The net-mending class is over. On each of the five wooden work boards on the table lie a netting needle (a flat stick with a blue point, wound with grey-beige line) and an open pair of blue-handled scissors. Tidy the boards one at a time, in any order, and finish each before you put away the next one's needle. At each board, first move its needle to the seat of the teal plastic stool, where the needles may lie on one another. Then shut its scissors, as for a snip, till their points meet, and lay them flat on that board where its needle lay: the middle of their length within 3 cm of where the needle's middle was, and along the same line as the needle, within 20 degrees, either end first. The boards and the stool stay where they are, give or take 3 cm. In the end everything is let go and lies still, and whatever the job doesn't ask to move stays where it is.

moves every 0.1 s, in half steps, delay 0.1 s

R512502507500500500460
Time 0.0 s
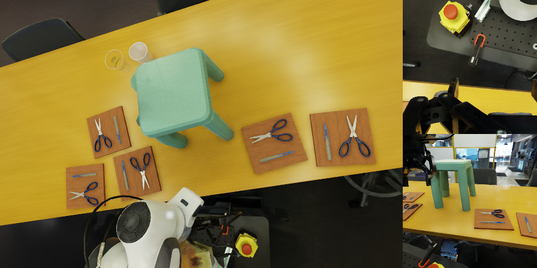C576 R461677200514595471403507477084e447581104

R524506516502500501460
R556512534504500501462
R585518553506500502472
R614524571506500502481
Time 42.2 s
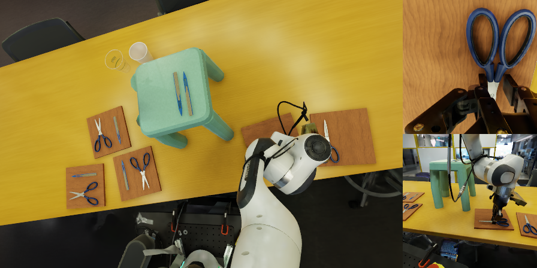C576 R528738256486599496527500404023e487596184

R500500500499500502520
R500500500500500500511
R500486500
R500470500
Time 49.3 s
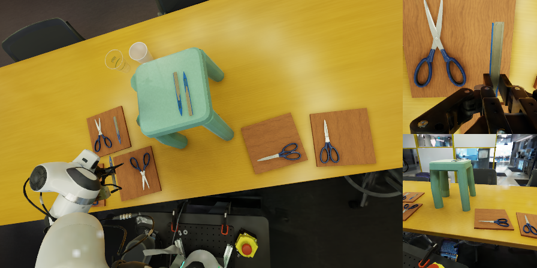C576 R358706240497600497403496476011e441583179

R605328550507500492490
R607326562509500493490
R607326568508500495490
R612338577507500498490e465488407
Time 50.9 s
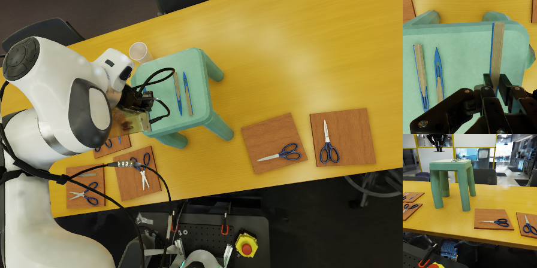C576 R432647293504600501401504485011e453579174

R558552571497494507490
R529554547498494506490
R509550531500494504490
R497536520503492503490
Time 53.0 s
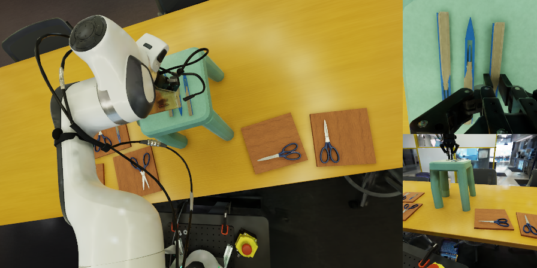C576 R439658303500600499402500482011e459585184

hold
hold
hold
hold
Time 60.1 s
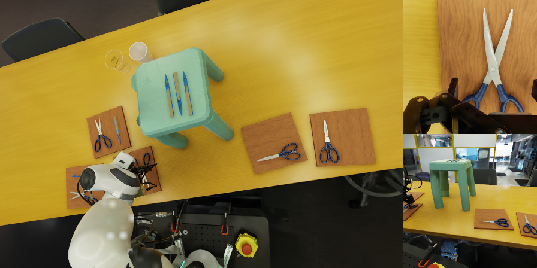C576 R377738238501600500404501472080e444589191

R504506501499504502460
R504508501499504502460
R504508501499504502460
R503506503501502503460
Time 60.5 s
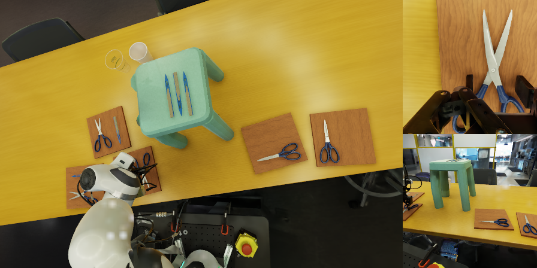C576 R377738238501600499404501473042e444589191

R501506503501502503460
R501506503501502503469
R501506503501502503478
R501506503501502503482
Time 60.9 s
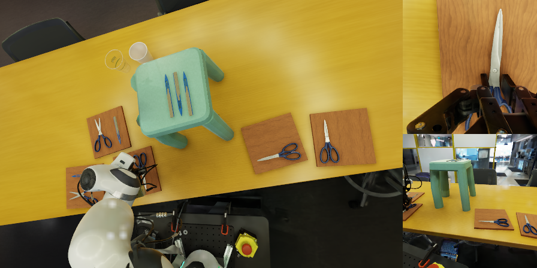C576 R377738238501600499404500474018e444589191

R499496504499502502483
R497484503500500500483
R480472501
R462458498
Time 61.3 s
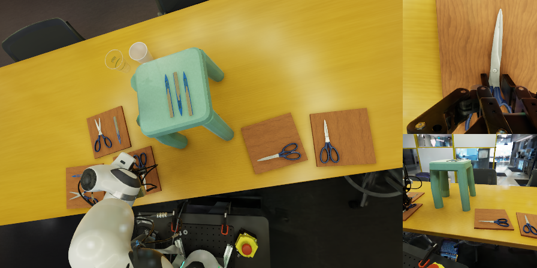C576 R377738238500600500403500474018e443589190

R430460493
R407464491
R399484490
R400502488
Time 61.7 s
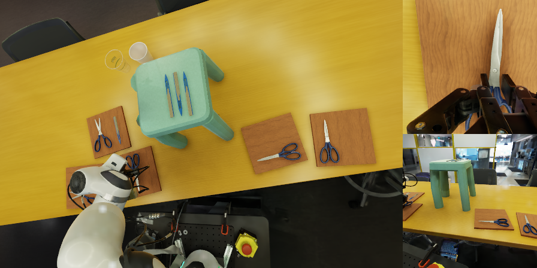C576 R367733236500600501404500473018e440589189

R420520491
R441536499
R463540507
R477540510
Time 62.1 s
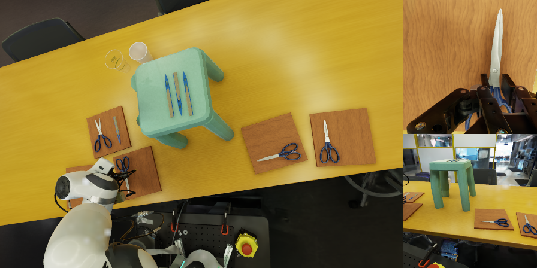C576 R358734233500600501404500474018e435591191

R485530511
R485520511
R486512510
R486508510
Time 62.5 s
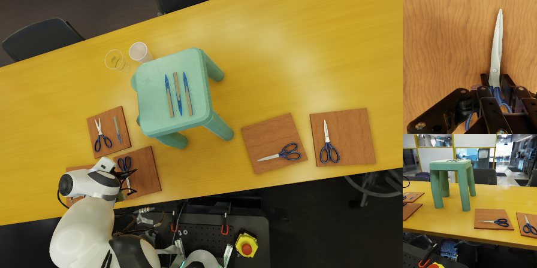C576 R357737234500600500403500474018e434593194

R486508508
R488508508
R489508507
R494506504
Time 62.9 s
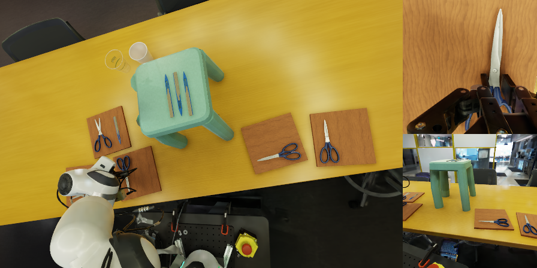C576 R356737235500600500403500474018e434594194

R497504503
hold
hold
hold
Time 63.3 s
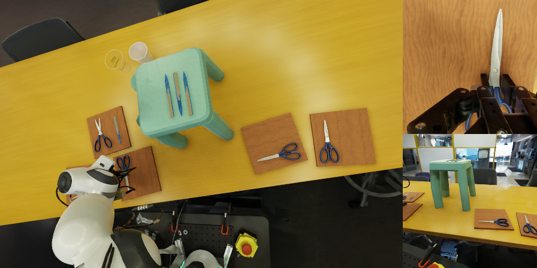C576 R355738235500600500403500474018e434595196

hold
R501500498500498500524
R503500499500498500524
R503500499500498500524
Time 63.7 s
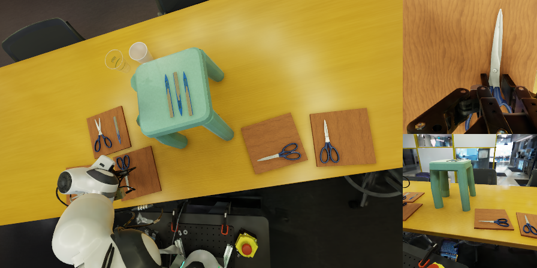C576 R356738235500600500404500474028e434595196

R501498498500500500514
R501484498500500500506
R501470498
R495446524500500500529
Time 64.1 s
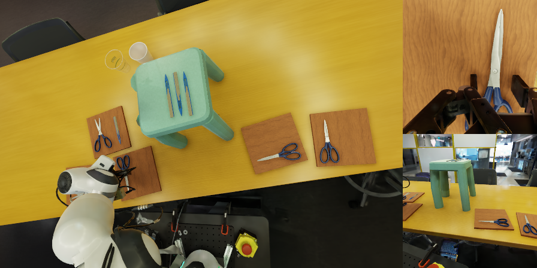C576 R355738235500600500404500474042e434595195

R490422548500500500529
R479422599500496500529
R469434638500494500522
R459456664497492501512
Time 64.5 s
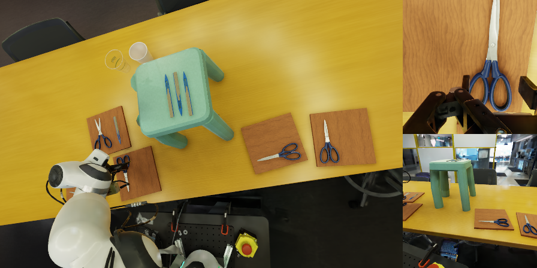C576 R353728247502600502403502474068e434596196

R449482675494492504500
R442510670492494505500
R437526660490494505500
R439544637490494505500
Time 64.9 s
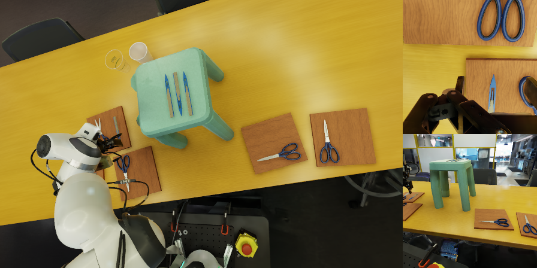C576 R349724273502600503404503473071e432605203

R442554619492494503500
R454564581492496503500
R466570551494496504500
R477560528495496502500
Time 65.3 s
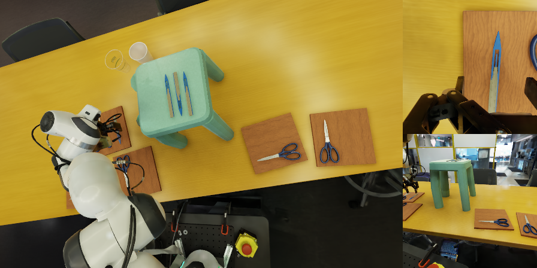C576 R344732286501600501404502472071e426619211

R485544516497494503500
R489522513
R491506512
R492496510
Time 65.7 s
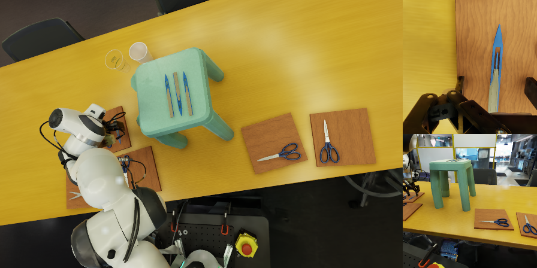C576 R342739287501600499404501472071e424625213

R495494509
R495496507
R496498505
hold
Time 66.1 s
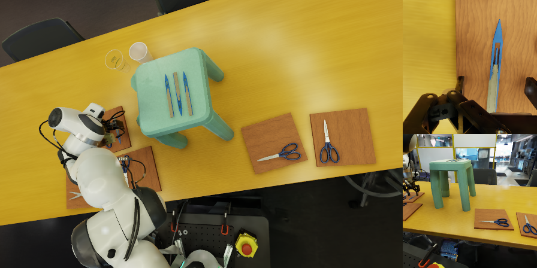C576 R342738288501600500405500470071e423625213

hold
hold
hold
hold
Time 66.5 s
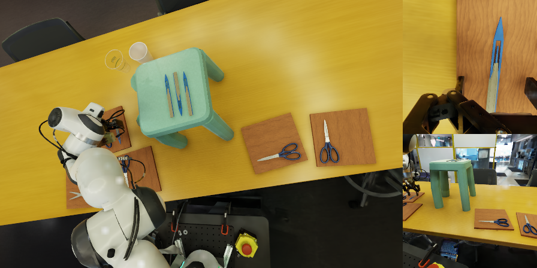C576 R342738289501600500405501469071e423625213

hold
hold
hold
R503500493500504500460
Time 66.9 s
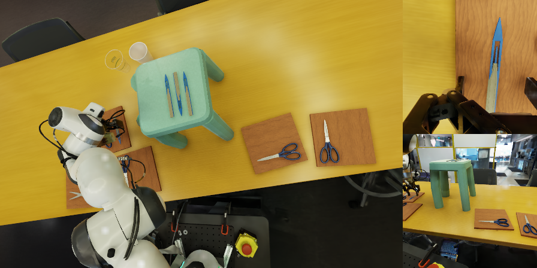C576 R341738288500600499405500470071e423626213

R504502489500506500460
R504504489500506500460
R504504489500506500460
R504504491502506501460
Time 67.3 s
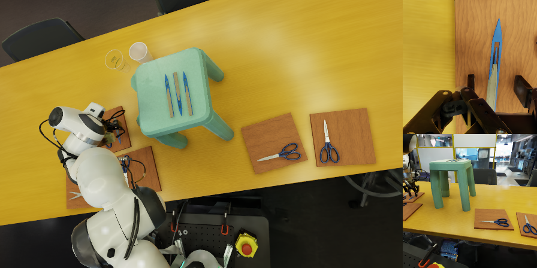C576 R342738288500600499405500470038e423626213

R504502491502506501462
R503502493502506501472
R504502491503506499481
R504504491503506499489
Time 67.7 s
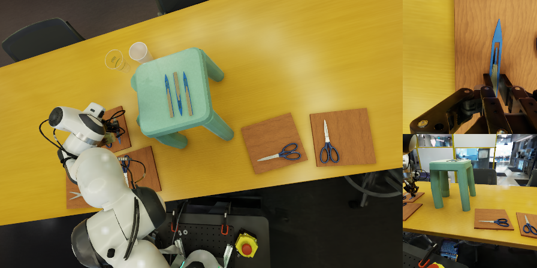C576 R341738288500600499404499471011e423625213

R504504491503504499489
R504486491503502499489
R505468491
R507428492
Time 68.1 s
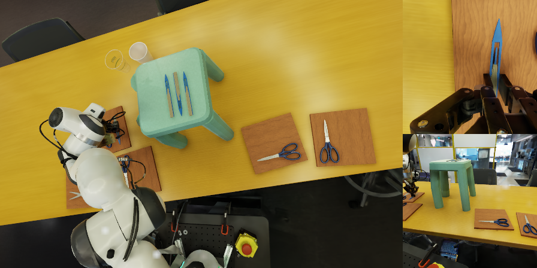C576 R341738288500600499404499473011e423624213

R510390497
R522344498
R539312493499502497490
R560298493
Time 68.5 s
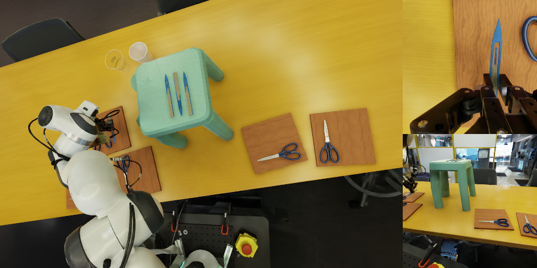C576 R341722289499600501403499475011e425617210

R578296493
R596304494495498496490
R609314494
R622328495496498499490
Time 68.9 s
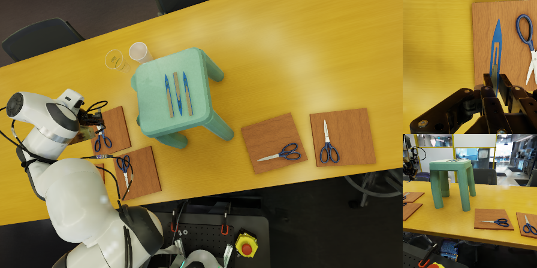C576 R352693291499600501402499478011e432603203

R627338497496498499490
R640348497497498497490
R646356498497498497490e544432429
R654368501497498497490
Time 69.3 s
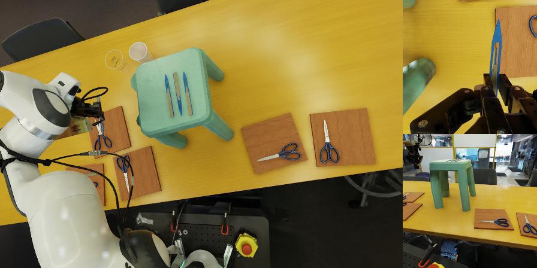C576 R371670294499600501402499481011e439593195

R660378501499498497490
R671394505
R677406507498498499490
R679428508
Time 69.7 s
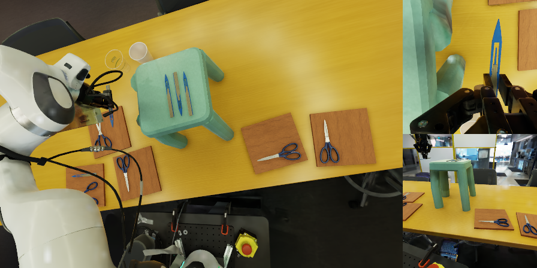C576 R395654298499600501401500484011e445587187

R677446507
R660472507496494499490
R645492506496494499490
R611520501496492499490
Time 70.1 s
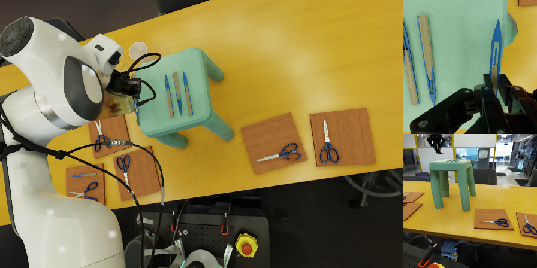C576 R421649302500600501401500486011e451584184

R583540495496492500490
R545546494497492501490
R519548494500492500490
R502536494502492501490
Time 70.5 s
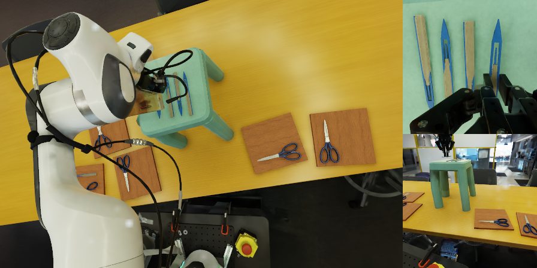C576 R432656302500600499401500486011e454584183

R497526497502492501490
R499512497502492501490
R503500499502492501490
R504494500502492501490
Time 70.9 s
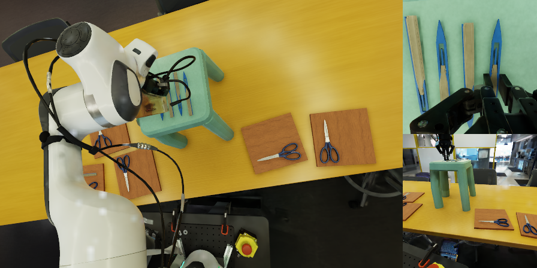C576 R431660301500600499401500485011e454584183

R504494500502492501490
R504494500502492501490
R504494500502492501490
R503496499502494501490
R501496498
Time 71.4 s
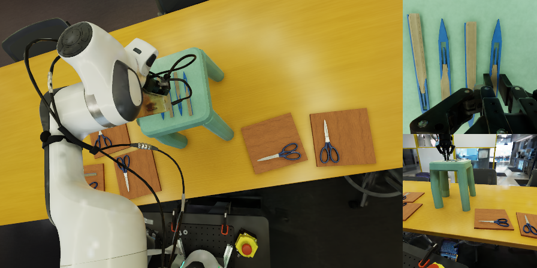C576 R432660302500600499401500483011e454584183

R497496497
R495496496
R495496496
hold
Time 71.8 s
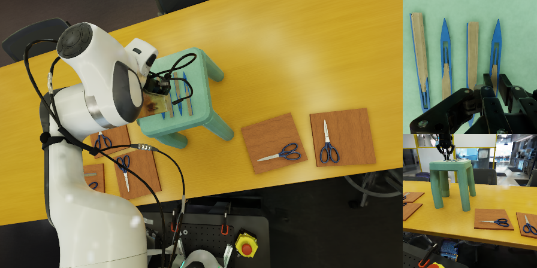C576 R432659301500600500402500482011e454584183

hold
hold
hold
hold
R499500502500500500514
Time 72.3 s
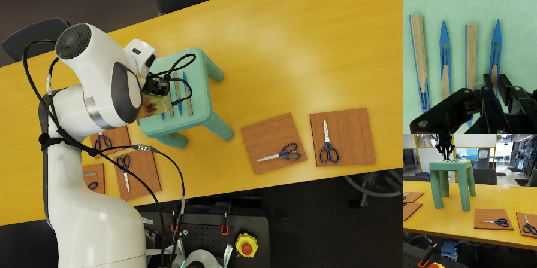C576 R432659301500600500402500482011e454584182

R499500502500500500512
R499486502500500500511
R499472502
R487440499500500500540
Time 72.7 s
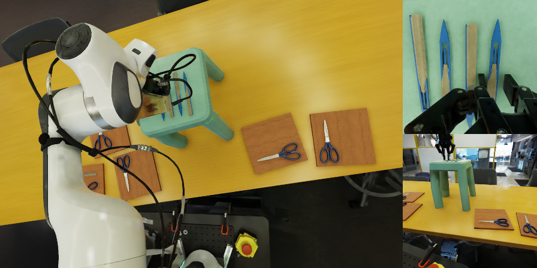C576 R432658301500600500402500482023e454583182

R474410496500500500540
R425414484498500499540
R378432477496500499540
R342480470496500499540
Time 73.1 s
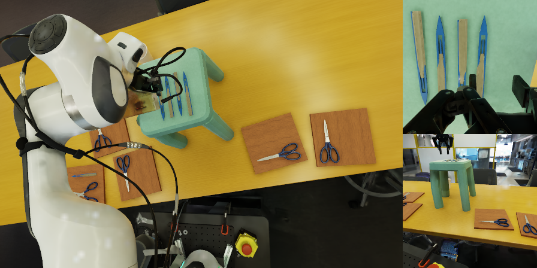C576 R424647300499600502402500480053e452583181

R328522469494502498531
R333558471494502498522
R343584479495502496513
R350602488497500497500
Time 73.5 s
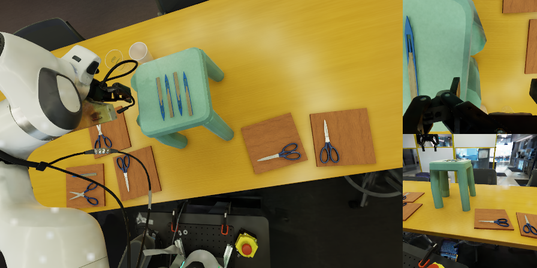C576 R397651293499600500403499478084e446584183

R353612491
R355620494501500498500
R357622495501500498500
R359628494501500496500
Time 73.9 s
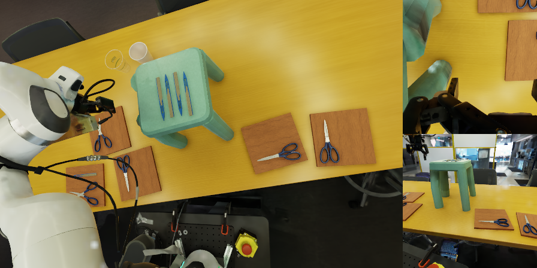C576 R374667290498600499403498475084e441588189

R359630494501500496500e435566563
R361636494501500496500e427574562
R366638498501500496500
R369642502
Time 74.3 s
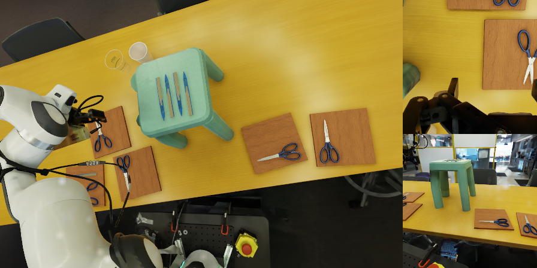C576 R354685285498600499404498472084e433596196

R369644506501500496500
R375650508
R377656509
R389654511
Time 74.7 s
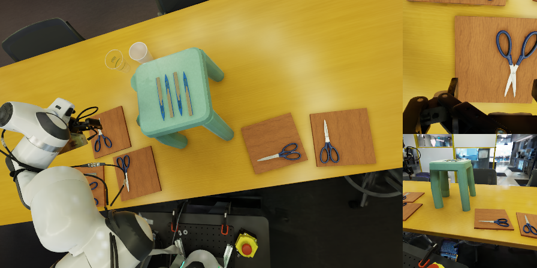C576 R335705282498600498405498469084e423608203

R399650513501504496500
R417638516504504495500
R433628519504504495500
R454612521504506495500
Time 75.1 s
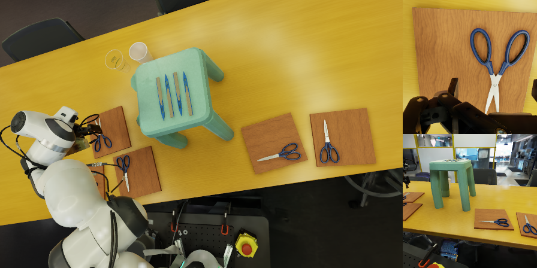C576 R323724280498600497405497469084e414621207

R471600521504506495500
R483578521507506494500
R490562520507506494500
R494544517507504494500
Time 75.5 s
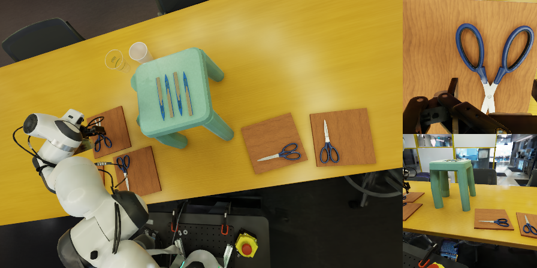C576 R320734281497600497405496469084e410630209

R495530513505504493500
R498524512505504491500
R498522510505504491500
R499522508505504491500
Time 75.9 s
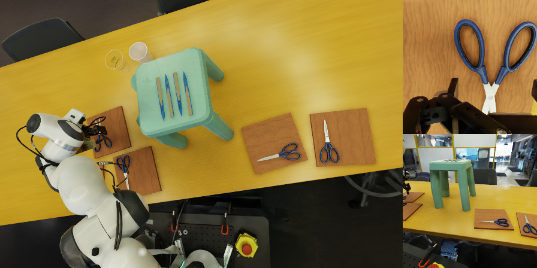C576 R319735282496600497405496469084e409632209

R499524508505504491500
R500522506503504493500
R499514504502502494500
R501506503
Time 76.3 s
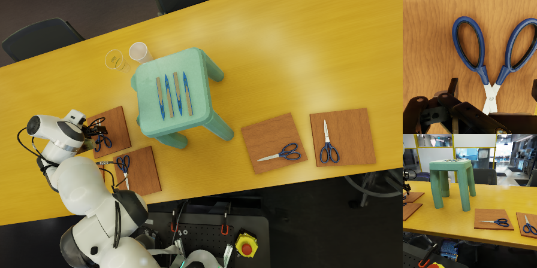C576 R319739282499600500404499470084e407634209

R504498501
R506494502
R504494500
R503496497
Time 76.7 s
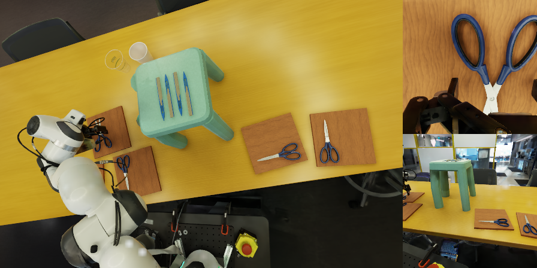C576 R319738283500600500404500471084e406635208

R502498494
R502500494
R502500494
R502500494
R502500494
R502500494
R501498496
R501498496
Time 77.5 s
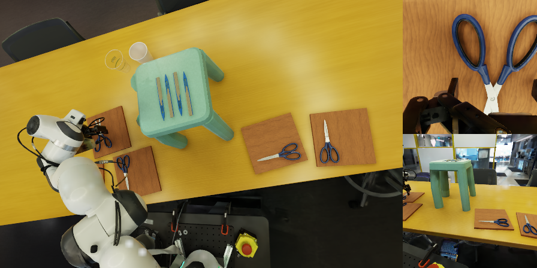C576 R319739283501600500404500471084e406635208

R503496499
R503496499
R502496501
R500496500
R500496500
hold
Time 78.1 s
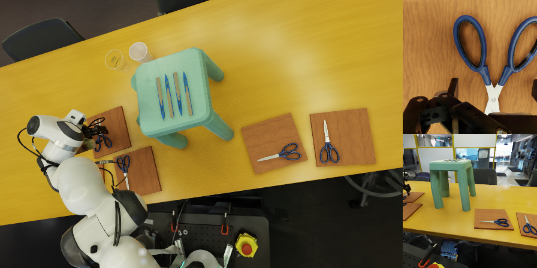C576 R319738283501600500404501471084e406635209

hold
hold
hold
hold
